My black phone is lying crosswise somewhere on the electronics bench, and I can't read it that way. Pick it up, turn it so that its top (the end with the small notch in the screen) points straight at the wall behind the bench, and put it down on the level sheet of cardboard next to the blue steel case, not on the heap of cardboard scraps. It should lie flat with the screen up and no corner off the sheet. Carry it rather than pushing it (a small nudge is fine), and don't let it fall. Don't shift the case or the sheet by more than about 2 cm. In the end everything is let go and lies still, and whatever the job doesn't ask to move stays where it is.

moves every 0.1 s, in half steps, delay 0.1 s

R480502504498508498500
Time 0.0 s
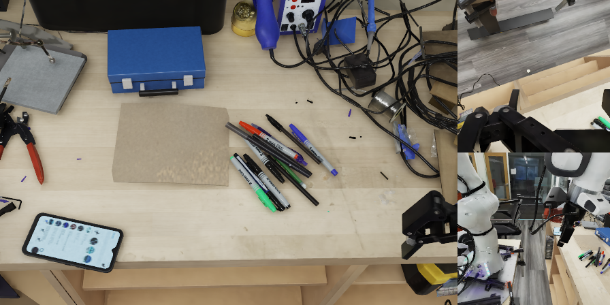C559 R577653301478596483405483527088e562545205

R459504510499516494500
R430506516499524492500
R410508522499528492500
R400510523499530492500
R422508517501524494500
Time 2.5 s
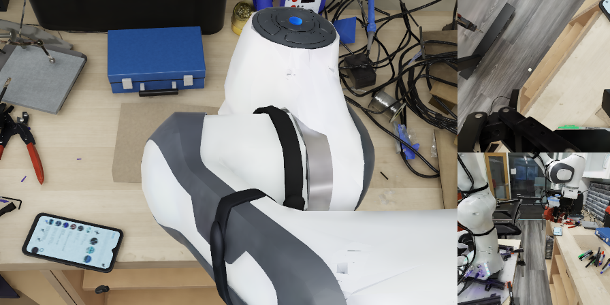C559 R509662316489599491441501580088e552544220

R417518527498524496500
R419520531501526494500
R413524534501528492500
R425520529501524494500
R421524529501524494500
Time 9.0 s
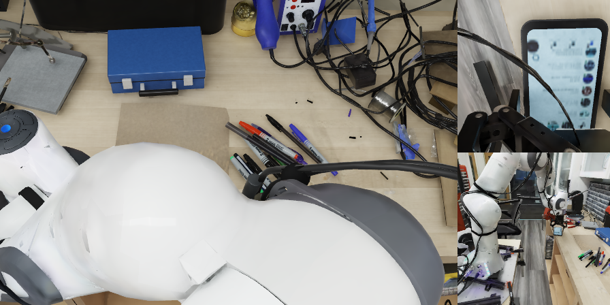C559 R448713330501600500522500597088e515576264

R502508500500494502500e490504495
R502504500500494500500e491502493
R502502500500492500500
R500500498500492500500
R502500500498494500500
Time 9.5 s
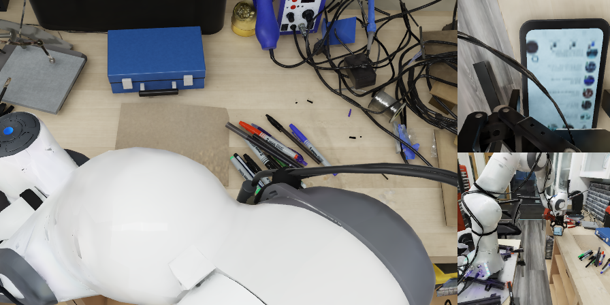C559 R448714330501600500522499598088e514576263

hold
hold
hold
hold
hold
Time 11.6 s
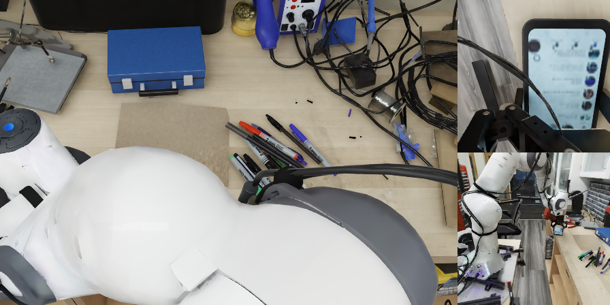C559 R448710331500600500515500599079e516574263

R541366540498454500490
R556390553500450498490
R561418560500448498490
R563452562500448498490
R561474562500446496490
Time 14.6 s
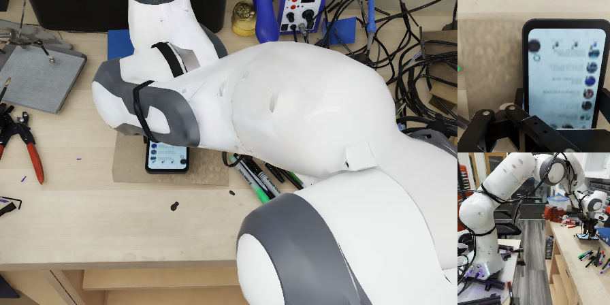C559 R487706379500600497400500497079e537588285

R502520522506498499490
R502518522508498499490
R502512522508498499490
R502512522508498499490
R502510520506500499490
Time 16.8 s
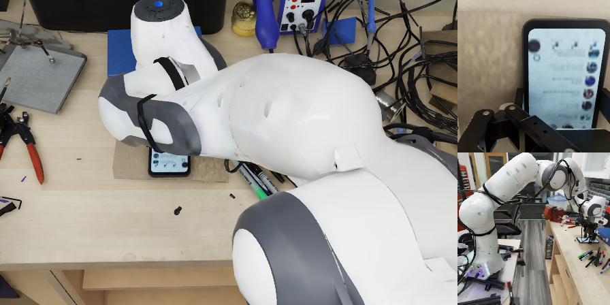C559 R487712382500600500400500496079e536593287

hold
R500496500
R500490500
R500488502
R500484504
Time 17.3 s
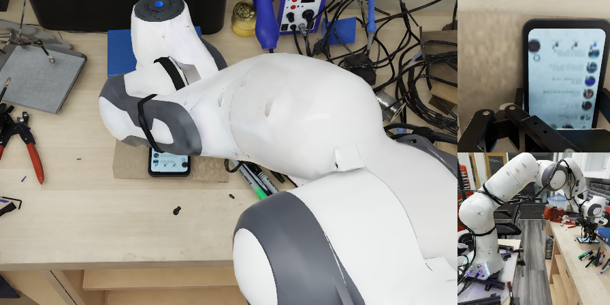C559 R487712382500600500400500497079e537593287

R497484506
R497486506
R496488502
R496490498
R496492496
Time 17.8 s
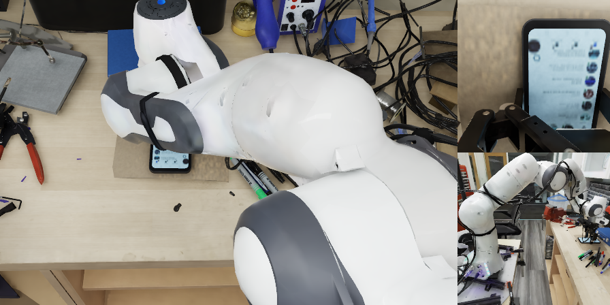C559 R487712384500600501400500498079e537594288

R497494494
R497496494
R497498494
R497500494
R497502494
R497502494
R497502494
R497502494
R497502494
R497502494
R497502494
R497502494
R497502494
R497502494498496500514
R497502494498496500508
R497502494498496500508
R497500494
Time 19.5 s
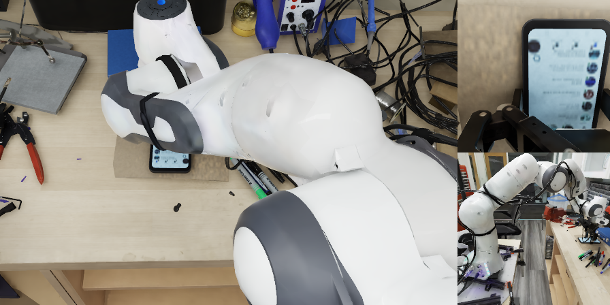C559 R487713384500600501400500498087e537594288

R496494496
R498492496
R498492496
R500492496
R502492498
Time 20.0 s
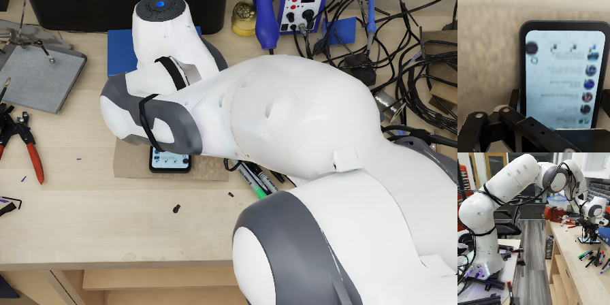C559 R487713384499600501400499497087e537595288

R502494496
R502494496
R503482494
R503472494
R503438494
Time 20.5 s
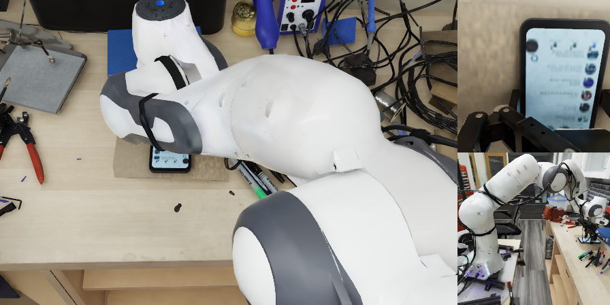C559 R487712384499600501400499496087e537593287

R503410492
R503388490
R503378488
R505398486
R505422484
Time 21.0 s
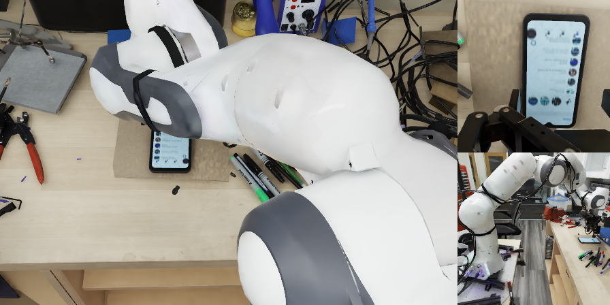C559 R486697385501600502400501496087e537588285

R505456484
R504482482496502504500
R503498484496502504500
R503502484496502504500
R503502484496502504500
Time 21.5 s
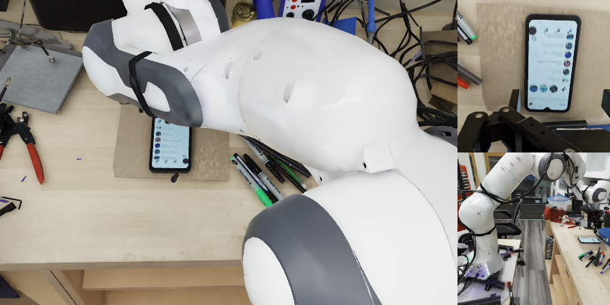C559 R486689385501600502400501496087e538584283

R503500484496502504500
R503500486
R503496490
R503494492
R503494494
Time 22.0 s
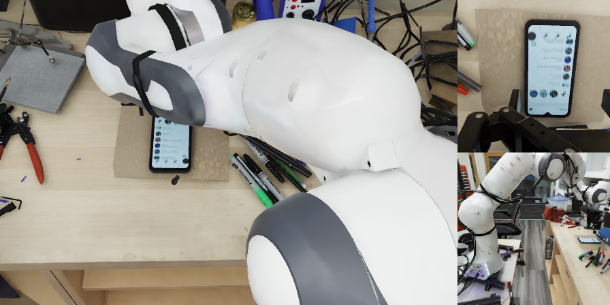C559 R487690384500600500400500496087e538584283

R500496496
hold
hold
R500502504
R500502504
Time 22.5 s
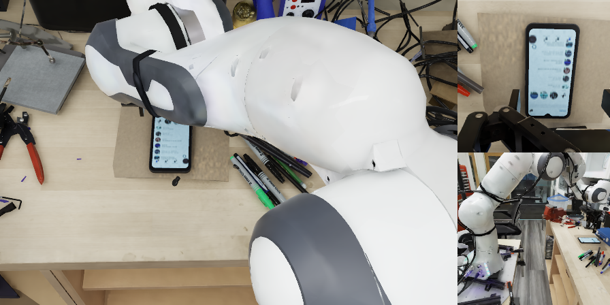C559 R487689383500600500400500496087e539582282

R500502504
R500502504
R500502504
R500502504
R500502504
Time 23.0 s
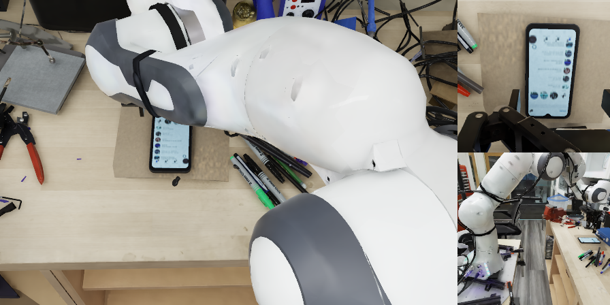C559 R487689383500600500400500496087e539582282

R500502504
R498502504
R498502504
R498502504
R498502504
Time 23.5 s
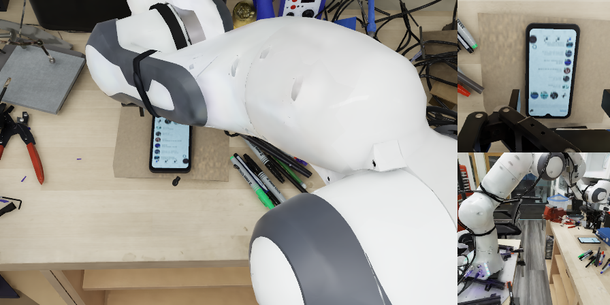C559 R487689383500600500400500496087e539582282

R498502504
R498502504
R498502504
R498502504
R498502504
R498502504
R500502504
done
